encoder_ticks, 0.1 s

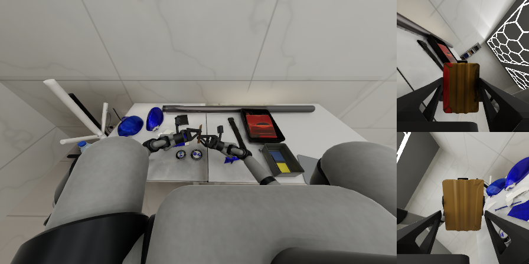R joints 7 19 -17 -98 56 32 -61, 467 52 186, 21 91 36, 61 17 -78, 89. L joints 1 49 -18 -109 75 25 -45, 490 63 205, 35 -94 6, -61 -18 77, 72. Torso joints 626. Base. Camera 64 60 648, 69 0 -72, 0 -100 0
2131,2268,1851,938,2683,2408,1349,89,2054,2603,1841,803,2905,2330,1533,72,626,0,0,2048

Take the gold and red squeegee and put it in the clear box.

2132,2266,1849,938,2683,2408,1350,88,2054,2603,1841,803,2905,2330,1533,62,626,0,0,2048
